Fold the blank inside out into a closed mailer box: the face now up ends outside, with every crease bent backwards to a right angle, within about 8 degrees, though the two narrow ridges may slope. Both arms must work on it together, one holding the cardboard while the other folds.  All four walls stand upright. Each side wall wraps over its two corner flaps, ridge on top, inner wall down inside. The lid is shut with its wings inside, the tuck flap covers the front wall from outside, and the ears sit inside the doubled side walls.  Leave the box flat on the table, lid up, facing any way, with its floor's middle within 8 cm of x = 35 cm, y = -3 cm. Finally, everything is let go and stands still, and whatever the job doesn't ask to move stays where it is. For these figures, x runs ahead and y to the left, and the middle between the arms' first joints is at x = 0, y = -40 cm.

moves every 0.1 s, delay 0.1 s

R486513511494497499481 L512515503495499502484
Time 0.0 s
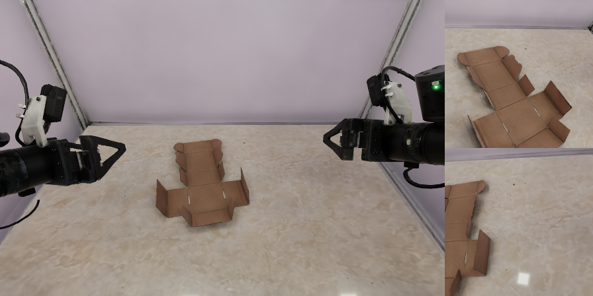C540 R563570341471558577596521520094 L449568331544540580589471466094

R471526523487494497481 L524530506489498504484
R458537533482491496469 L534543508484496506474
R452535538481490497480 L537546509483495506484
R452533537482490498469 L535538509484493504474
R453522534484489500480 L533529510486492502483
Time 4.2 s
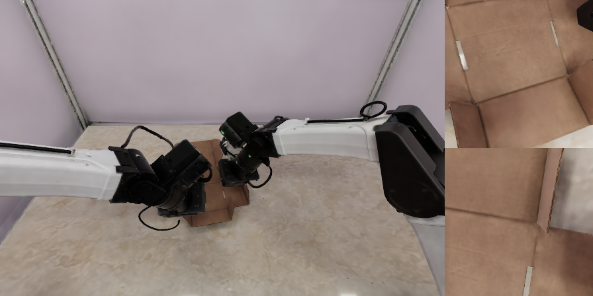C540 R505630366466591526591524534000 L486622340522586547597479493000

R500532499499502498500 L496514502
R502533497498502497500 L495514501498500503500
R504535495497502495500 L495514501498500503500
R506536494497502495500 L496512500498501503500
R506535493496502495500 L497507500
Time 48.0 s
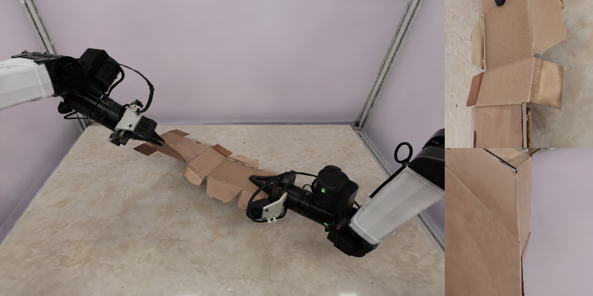C540 R521611351420505560507402517001 L466588358574567506457554428000

R494502490507500499500 L493518494497498500500
R492503487505501500500 L492519490
R490497486504500503500 L491510491
R489491488504501505500 L491501494503499497500
R490488489503501506500 L491499495503499496500
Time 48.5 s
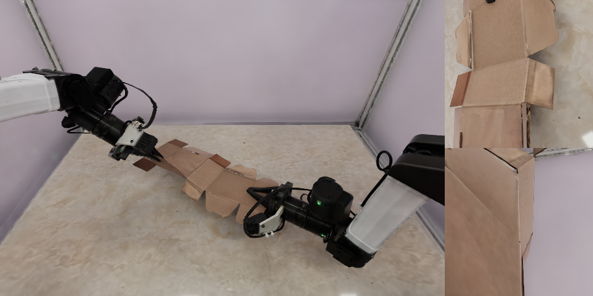C540 R520617346420509559500401515001 L464596353572569502456548424000

R490489488502502506500 L491500495502499496500
R491490488500502506500 L490502494501499496500
R491491489499502506500 L491502494502499496500
R491492489497502508500 L490502493503500495500
R491493489495503509500 L489502493504500495500
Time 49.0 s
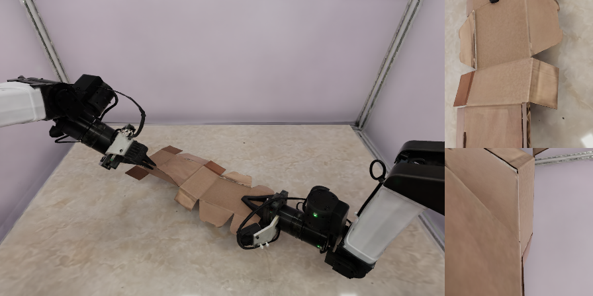C540 R516618340419510559500401516001 L461597348573568503457549424000

R491494489493503510500 L489502492504500495500
R491495488492503510500 L489503492504500494500
R494493494494503509500 L493501497504500495500
R497491498496503508500 L496499502503500496500
R499490502498503507500 L499498507503500497500
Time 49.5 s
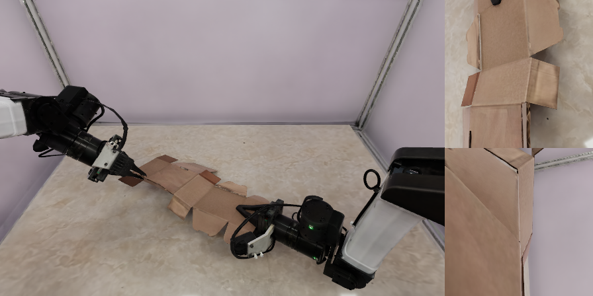C540 R513620335420512558503403524001 L457599342575566504459552425000

R500490503499502506500 L500499507502499497500
R499490502500502506500 L500499507501499497500
R499490502500502505500 L499499506
R499490502501502505500 L499499505
R499491502501502504500 L499500504
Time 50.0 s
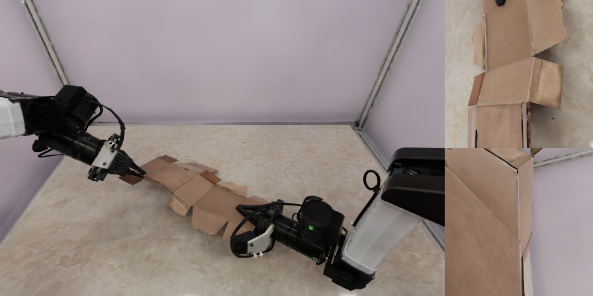C540 R513620335420511559506404526001 L457598343577564505460554426000

R500493502501501503500 L500502503
R500494502501501503500 L500503502
R500494502 L500504501
R499494501 L500504500
R499494501 L499504500
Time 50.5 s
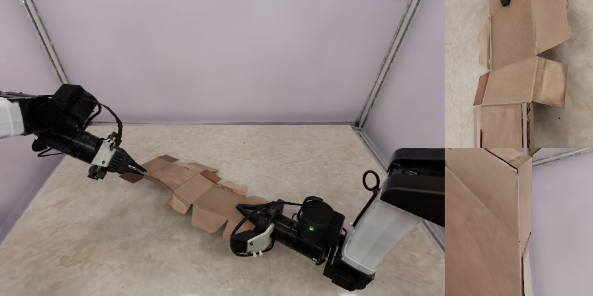C540 R513619336420510560508404526001 L457597344578562506461556427000

R499495501 L499504500
R499495501 L500504499
R499496501 L500504499
R499497501 L500503499
R499497501 L500503499
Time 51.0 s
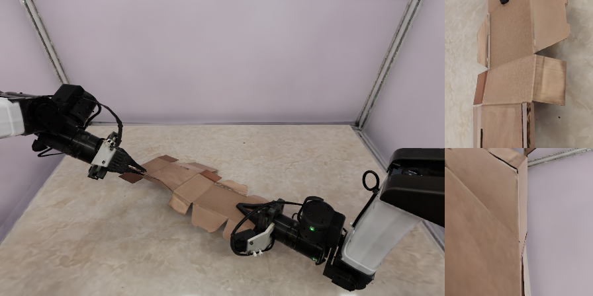C540 R513618336421509560509404526001 L456597344578562506461556427000

R499498501 L500502499
R499498500
hold
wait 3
R495502496496500502500 L497500496
R492504493492500505500 L494500493
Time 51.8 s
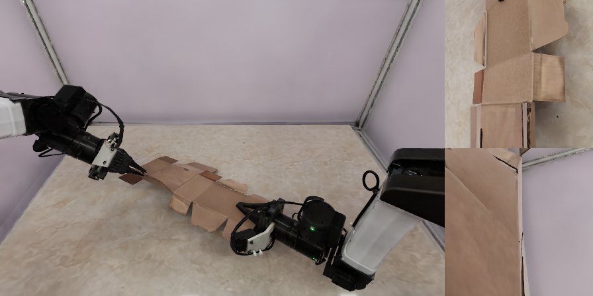C540 R513618336421508560509404525001 L456598344577563506461555426000

R489506490488500507500 L491499490
R487508489486501508500 L488499488
R488507492486501509500 L489495490
R490507494486502509500 L491492492504502500500
R493508496487502509500 L493491494504502500500
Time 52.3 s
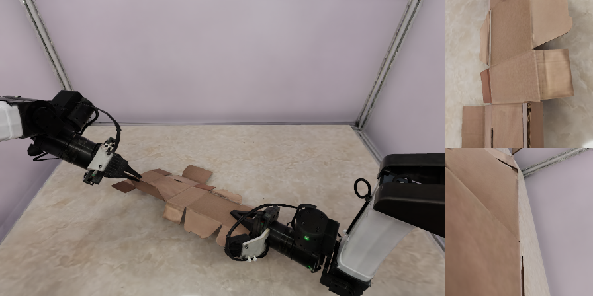C540 R509620332420510559516409538001 L454600342576564505462551423000

R494508496487502508500 L494492494503502501500
R493508495487501508500 L495491494503502501500
R493507495488501509500 L495489495504502501500
R494506497486502510500 L497487498503502501500
R494504498485502511500 L498484502503502501500
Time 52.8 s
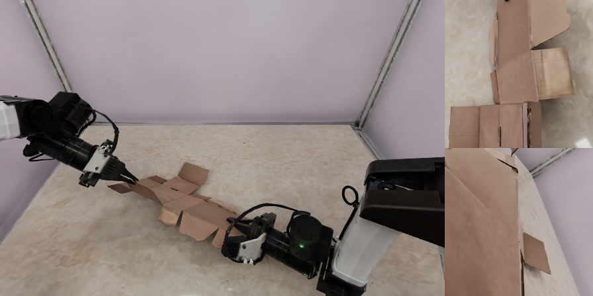C540 R507624329420512558525418551001 L452601340575567503460548422000

R495502500483502511500 L500481505502502501500
R496503500483502511500 L501482507501503502500
R497506499482501510500 L502487506499503502500
R497509497481500509500 L502490505498503503500
R497510496480499510500 L504491507498503503500
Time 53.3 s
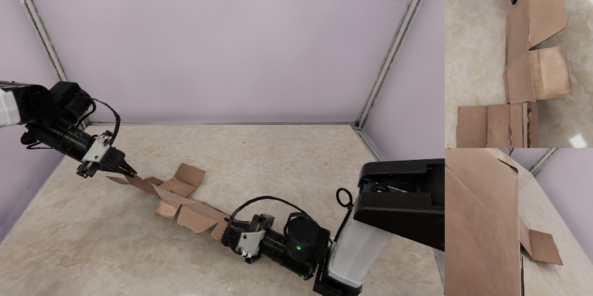C540 R506623329420511559538432563001 L452597342573569501459544420000

R497510497478498511500 L506490510498503504500
R498510497477498512500 L508490513498503504500
R499510498476497513500 L509491513497502505500
R499511497475497513500 L509492512496502505500
R499510498475497513500 L509492511495502505500
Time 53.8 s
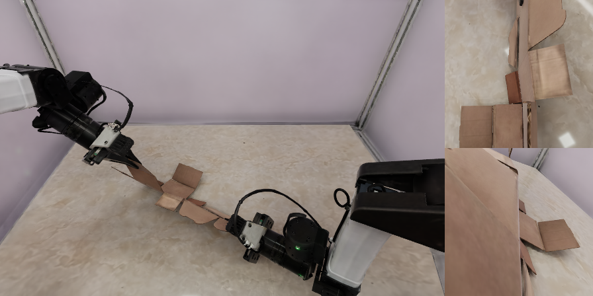C540 R506624330420513558548456576001 L454594347569572496456538419000

R499509499476497513500 L509493512495501505500
R500509499476496513500 L509494512495501505500
R500509500477496513500 L509495512495501505500
R501508500477496513500 L510496512494501505500
R500506499482496510500 L507496509496501504500
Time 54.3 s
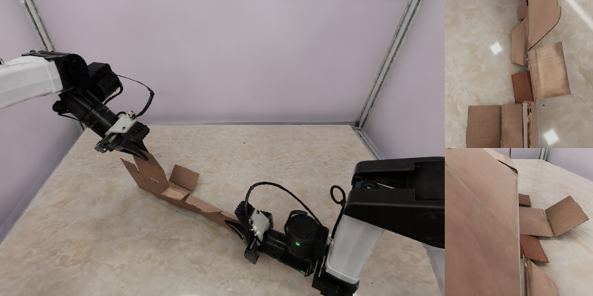C540 R507626331418514555554486583001 L458594353565576490454528416000

R499505497487496507500 L504496504497501503500
R499505496490496504500 L502497500498501502500
R498504495493496503500 L501497500
R498504496495496502500 L502497501
R499504496497496501500 L502497500
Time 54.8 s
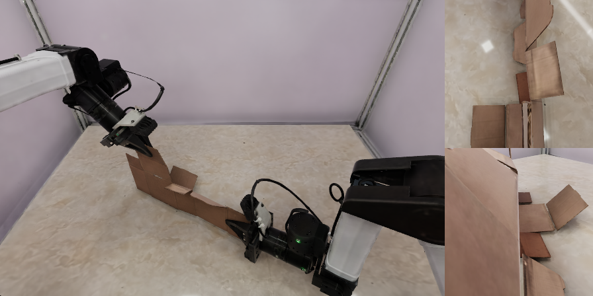C540 R507627332417515553554503584001 L460594355562577487453523415000

R499504497498496500500 L501497500
R499504497499496500500 L501497500
R499504496499496499500 L501497500
R499504497500497499500 L502497501
R500503497 L502497501
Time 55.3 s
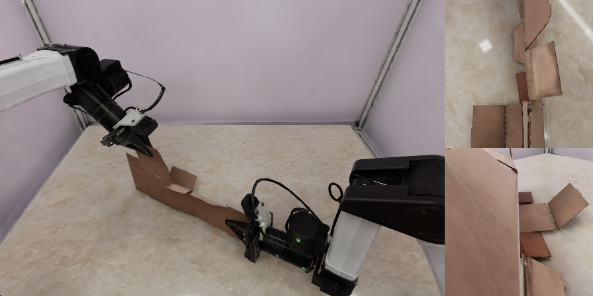C540 R507627331416515552553506585001 L460594355562577486453522415000

R500503498 L502497501
R501503500 L501497500
R501503500 L501498500
R501503500 L501498500
R501503501 L501498500
R501504501 L501498500
R501503501 L501498500
R501503500
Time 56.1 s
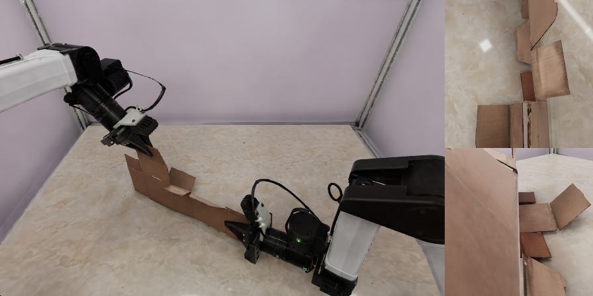C540 R506627331415514550551506586001 L460593355562578486452523415000

R501503501
R501503500
R501503500
R501503500
R501503500 L501498500500500500518
R501503500 L501498500500500500518
R501503500 L501499500500500500515
R501502500
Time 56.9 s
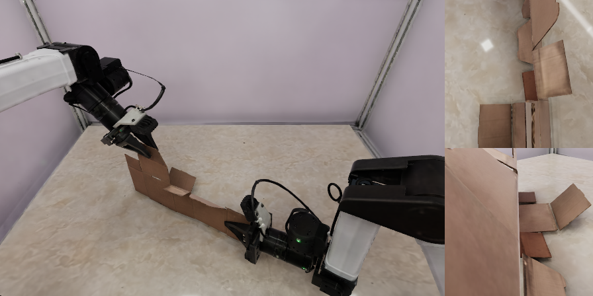C540 R506627331415515550551505586001 L460593356562578487452524416017

R501502500
R501503500
R501502500 L500501498498500500518
R501502500 L500501498498500500518
R501502499 L500501498498500500511
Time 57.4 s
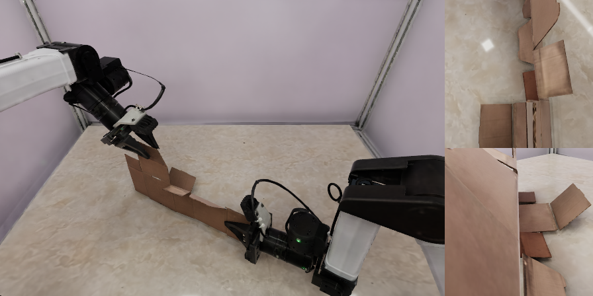C540 R506627331415515550551505586001 L460593356562578487452524416029

R500502499
R500502499
R500502499
R500502499 L516499490
R500502499 L533497481
R500502499 L547495473
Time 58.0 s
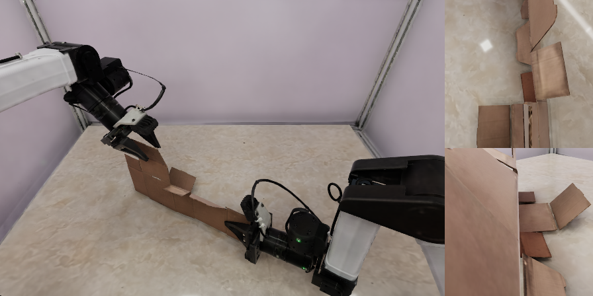C540 R506627331415515550551505586001 L461593355561578486451523416034

R500502499 L553493469
R500502499 L550487472502496499500
L548484477504494498500
L544487479504494499500
L541490479503494499500
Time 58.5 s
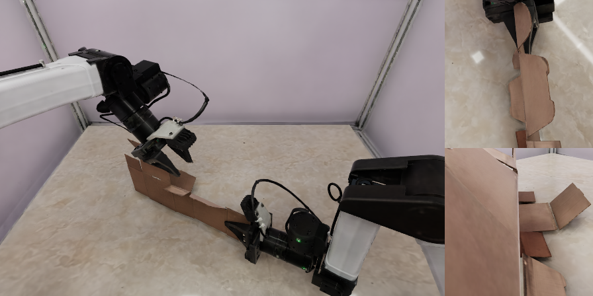C540 R506627331415515550551505586001 L482592341560578480447520417034

L526496479501475492492
L511500479499457485492
L497499481499440478485
L500483495503431470490
L506478505505427465485
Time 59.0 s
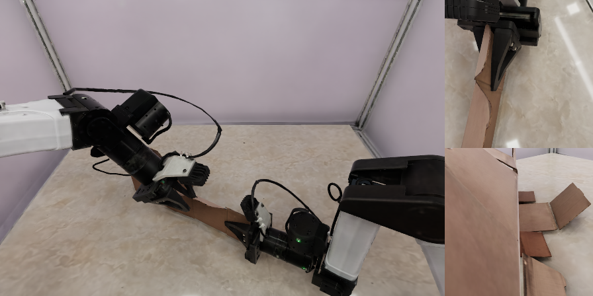C540 R506627331415515550551505586001 L485600323565576496476515404021

L504484507502423464491
L499486507501421463485
L493484508500419462491
L482491524506424465500
L470501539510429469500
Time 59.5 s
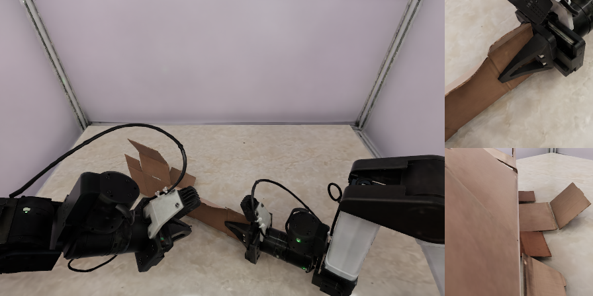C540 R506628331415515550551505586001 L485604311564560548550515415000

L460514547514434475500
L456522545516440479500
L466522547515457482500
L476521552512471483500
L490507552510482484500
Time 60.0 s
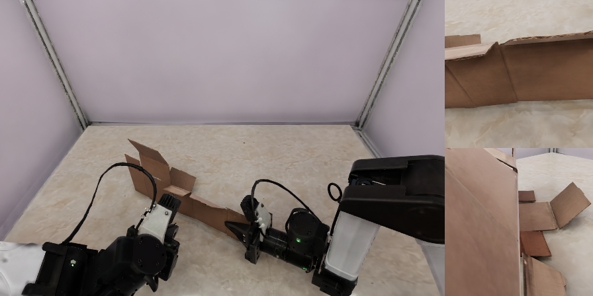C540 R506628331415515550551505586001 L475619322529547584591514461000

L503492549509488485500
L516480538508494486500
L523476534507498488500
L518469526506499490500
L509467518505498493500
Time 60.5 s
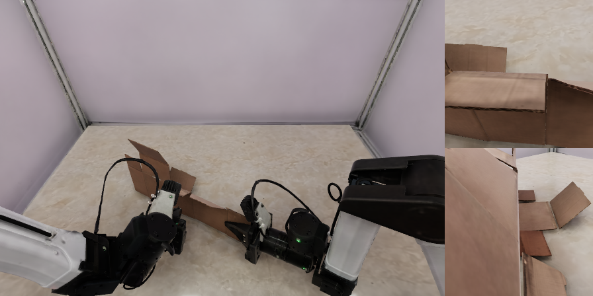C540 R506628331415515550551505586001 L476622337522541588596508472000

L504466512505498495500
L502464511504498495500
L503464515504498495500
L504468518504497496500
L505477523504497497500
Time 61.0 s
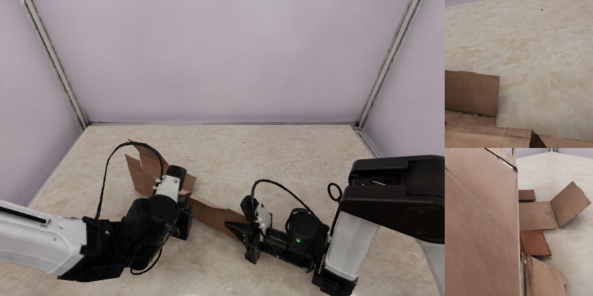C540 R506628331415515550551505586001 L479615340524539589596506471000

L507484525504497497500
L507489525503497497500
L507493524503498498500
L506494520503498497500
L506495518503498497500
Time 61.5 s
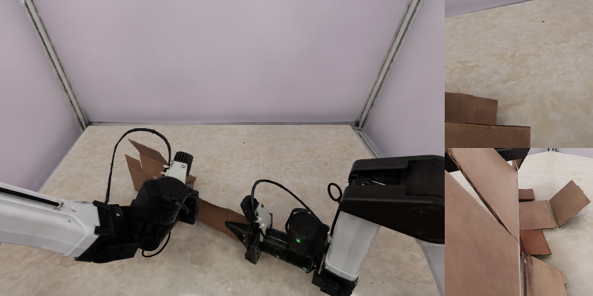C540 R507628331415516550551505586001 L482612347523539589596506472000

L504495514504498497500
L502492511504498496500
L500489509504498495500
L500487509505498494500
L500487508505497494500
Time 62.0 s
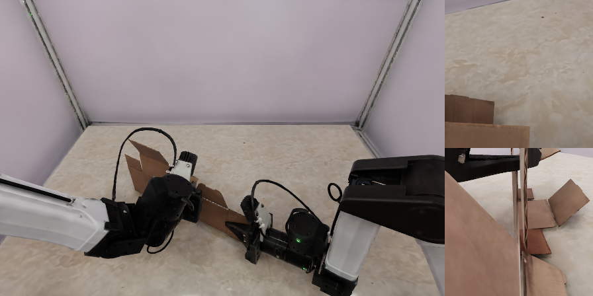C540 R507628331415516550552505585001 L483614349523541588596507472000

L500486508505497495500
L499488507504497495500
L499491506503498497500
L498493505503498498500
L499496503
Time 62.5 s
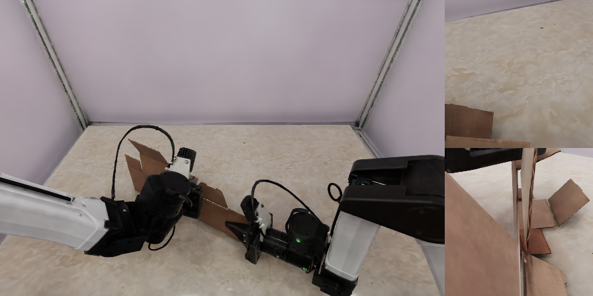C540 R507628331415516550552505585001 L484612351524537590596504473000

L499498501
hold
L499502499
L499502499
L500502499
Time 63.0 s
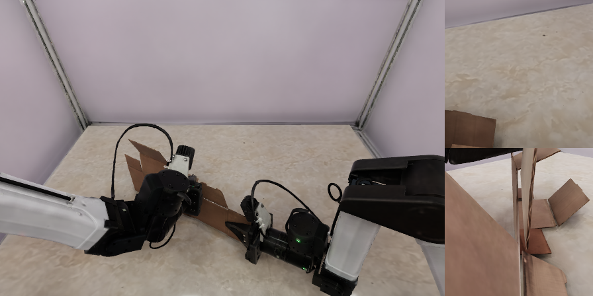C540 R507628331415516550552505585001 L484610351523535591596504474000

L500502499
L500502499
L500502499
L499502500
L499502500
L499506499492500502500
L499511498486500504500
L500511498484500504500
L499509497486500502500
L497510495487501502500
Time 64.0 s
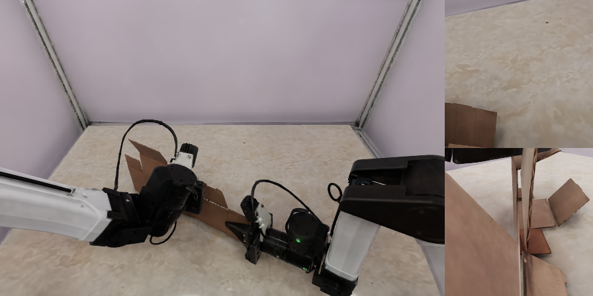C540 R507628331415516550552505585001 L484612352521543588596506474000

L497509494489501501500
L499504496492501499500
L501500497495500497500
L501498498496500497500
L502496498497500496500
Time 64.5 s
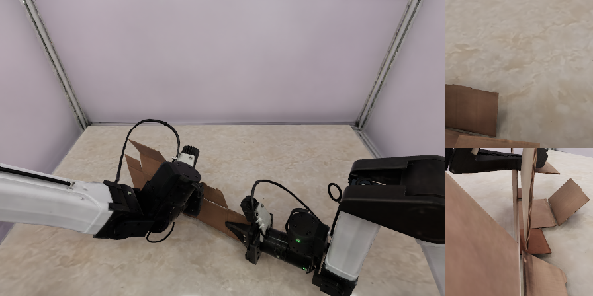C540 R507628331415516550552505585001 L483615351518552583596508474000

L502496498498501497500
L501497498498501497500
L501496499
L501496499
L501496499
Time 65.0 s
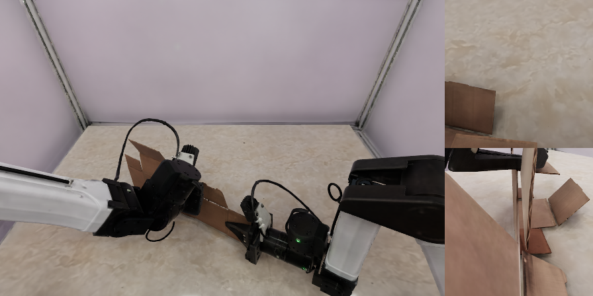C540 R507628331415516550552505585001 L483615351520554582596505473000

L500497500
L500497501
L500497501
L500497501
L500497501
L500498501
L500498501
hold
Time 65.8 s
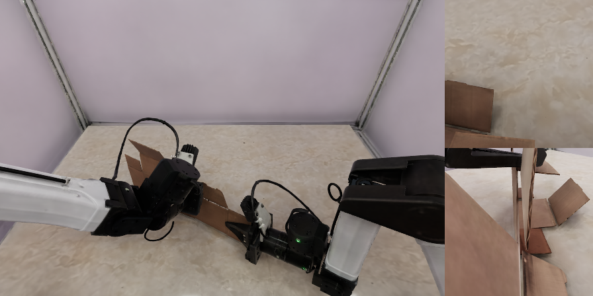C540 R507628331415516550552505585001 L483615350521554581596504473000

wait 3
L498491497
L495483492
L490480478501503500500
L484483466500507501500
L493496456499513503500
L502511453497518506500
L524522457497523508500
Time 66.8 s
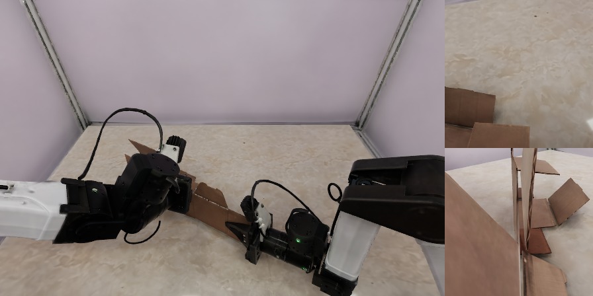C540 R507628331415516550552505585001 L481603343529548583595499468000

L539528460497527508500
L538524480497521507500
L532522499497514506500
L524521512497508505500
L523515518499506503500
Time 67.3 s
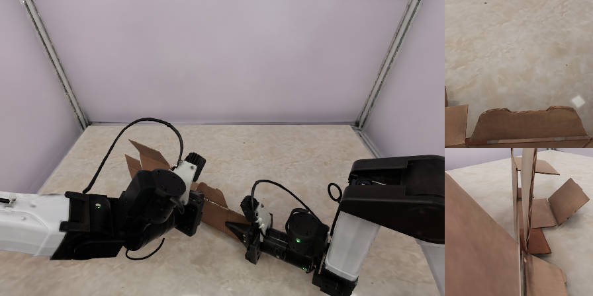C540 R507628331415516550552505585001 L491607335543552574586503449000

L518517519499505502500
L517522516499504502500
L515524511498504502500
L513523508499504502500
L511518504499504501500
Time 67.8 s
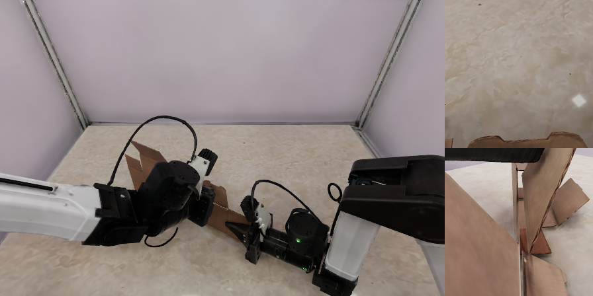C540 R507628331415516550552505585001 L495611342543552574585503448000

L508514502499504501500
L507512501499503501500
L505512500499503502500
L505513500498503502500
L504514499498503503500
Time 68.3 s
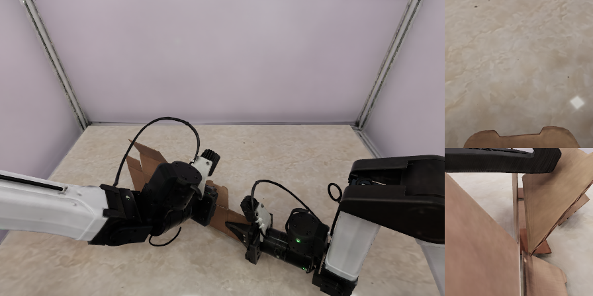C540 R507628331415516550552505585001 L496612343544551574585503447000

L504514499498503503500
L503512499498502502500
L502507500
L502501500
L501498500
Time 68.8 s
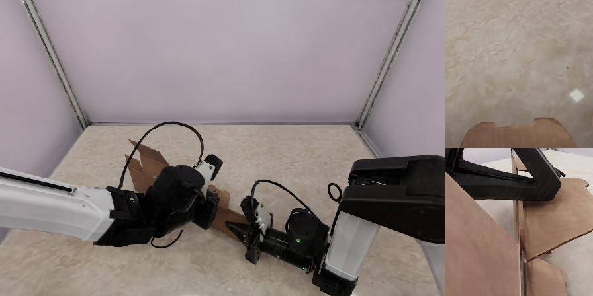C540 R507628331415516550552505585001 L497615342545554572584504445000

hold
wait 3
L500501500499500501500
L500501500497500502500
L500502500495500504500
L498506499494500505500
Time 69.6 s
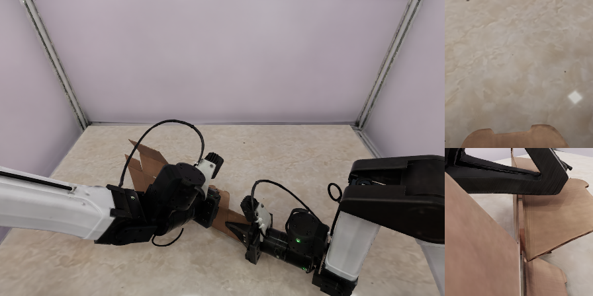C540 R507628331415516550552505585001 L498614343545553571583503445000

L495510498494500505500
L493513497495499505500
L491505493498499503500
L491494490502499500500
L489489480503508498500
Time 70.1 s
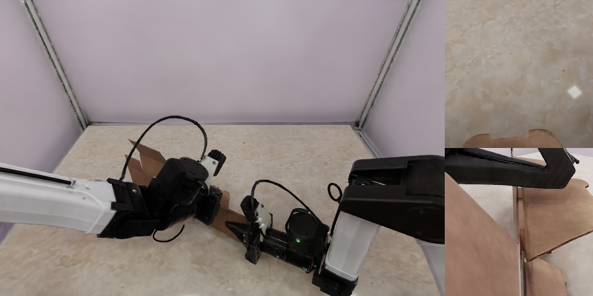C540 R507628331415516550552505585001 L499613343545556570583503444000

L485485470504518497500
L487483458505529496500
L493482453505537494500
L503493454504539495500
L511505455503538497500
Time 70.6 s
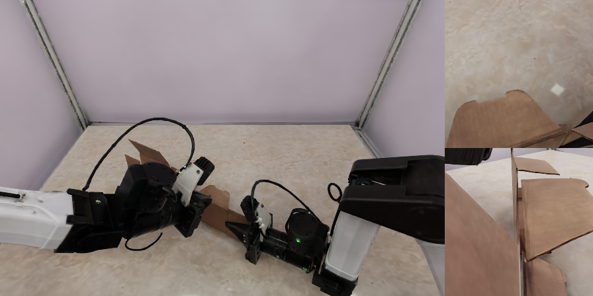C540 R507628331415516550552505585001 L494609333562551559568503427000

L523518457502535498500
L530527458501533499500
L528524478500523500500
L523516494499516501500
L518496505500509499500
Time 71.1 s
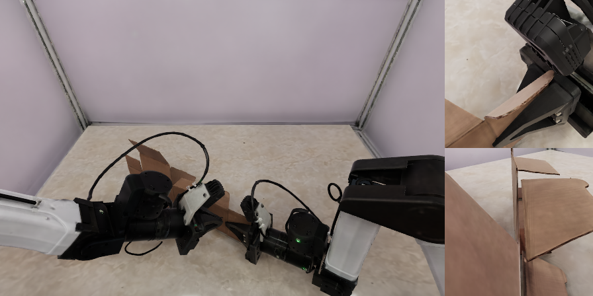C540 R507628331415516550552505585001 L501616323579551535539503408000

L518480512502506496500
L512483514501504498500
L509495512499503501500
L507505511497503503500
L506508510497502504500
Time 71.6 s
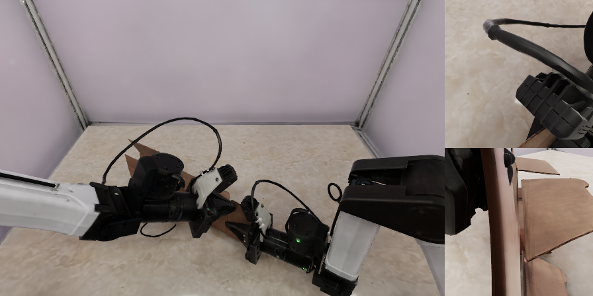C540 R507628331415516550552505585001 L508609329583545533535505406000

L506513509497502504500
L506515509497502503500
L504516506497502503500
L503516505497502502500
L501510501498502501500
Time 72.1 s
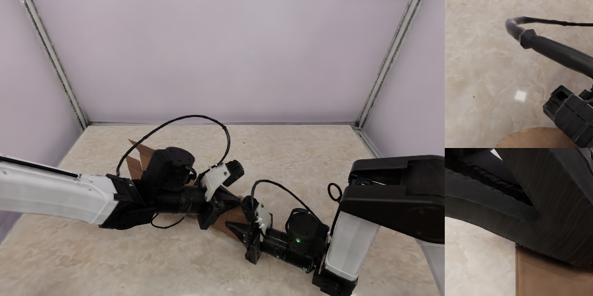C540 R507628331415516550552505585001 L511612334582548532535504406000

L501505499
L501502498
L501501498
L501501498
hold
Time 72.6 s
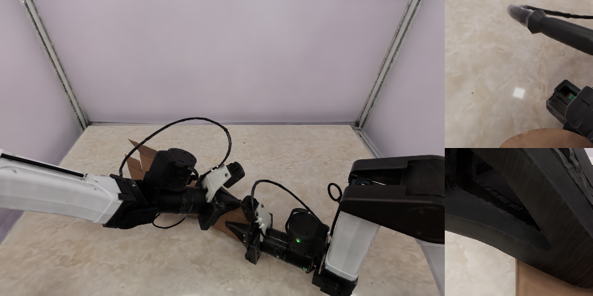C540 R507628331415516550552505585001 L511614335582549531534503406000

hold
hold
hold
hold
L495493500
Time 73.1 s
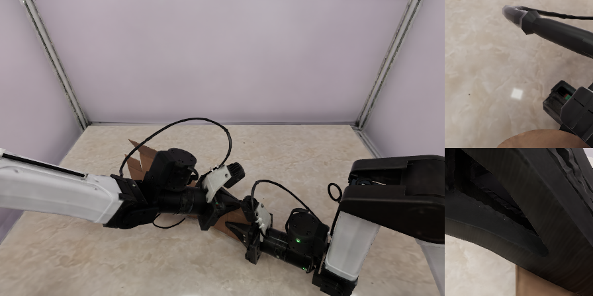C540 R507628331415516550552505585001 L511614335582548530533503406000

L490486500
L481475499499504503500
L472463497499508506500
L465451495499512508500
L463448492498515509500
L471469487497513509500
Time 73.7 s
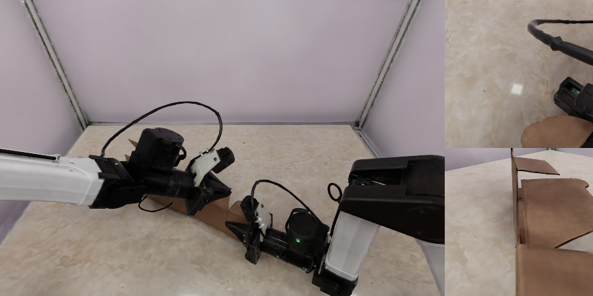C540 R507628331415516550552505585001 L504603338582551527529504404000

L480492482495510509500
L488509480494506508500
L492510482494504506500
L495504487496503503500
L496502488497502502500
